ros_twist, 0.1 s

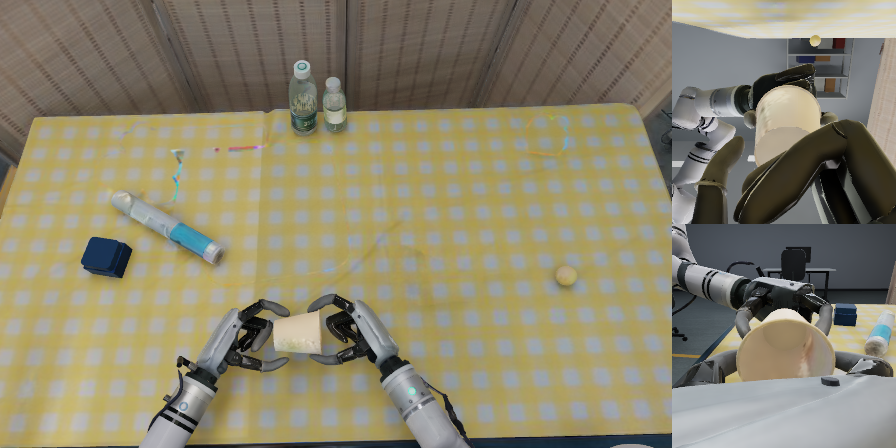R 338 29 112, -6 100 3, 100 6 0, 67, tips -17 87 131, -25 143 137, -30 87 92, -42 91 72, -59 88 68. L 333 83 113, 4 -100 0, 100 4 0, 67, tips 8 82 130, 24 137 140, 32 81 94, 39 80 74, 53 87 60. Camera 204 -10 872, 40 1 -92, -1 -100 -1

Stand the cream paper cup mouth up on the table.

right_twist: {linear: {x: 0.006, y: -0.009, z: -0.007}, angular: {x: -0.02, y: 0.01, z: -0.02}}
right_gripper: {position: 0.064}
right_thumb: {thumb_x: 0.000, thumb_y: 0.000, thumb_z: 0.000}
right_index: {index_x: 0.000, index_y: 0.000, index_z: 0.000}
right_middle: {middle_x: 0.000, middle_y: 0.000, middle_z: 0.000}
right_ring: {ring_x: 0.000, ring_y: 0.000, ring_z: 0.000}
right_little: {little_x: 0.000, little_y: 0.000, little_z: 0.000}
left_twist: {linear: {x: -0.011, y: -0.008, z: -0.001}, angular: {x: 0.01, y: 0.00, z: -0.04}}
left_gripper: {position: 0.074}
left_thumb: {thumb_x: 0.000, thumb_y: 0.000, thumb_z: 0.000}
left_index: {index_x: 0.000, index_y: 0.000, index_z: 0.000}
left_middle: {middle_x: 0.000, middle_y: 0.000, middle_z: 0.000}
left_ring: {ring_x: 0.000, ring_y: 0.000, ring_z: 0.000}
left_little: {little_x: 0.000, little_y: 0.000, little_z: 0.000}
